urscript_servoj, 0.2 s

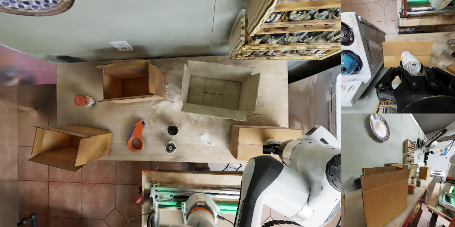R joints -11 -24 -24 -137 -10 115 -28, 344 -260 300, 0 0 -100, 2 100 0, 50. Camera 449 -2 1062, 1 14 -99, 0 -99 -14
servoj([-0.1871, -0.4209, -0.4188, -2.3900, -0.1795, 2.0044, -0.4864])
rq_move(109)

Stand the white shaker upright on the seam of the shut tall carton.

rq_move(1)
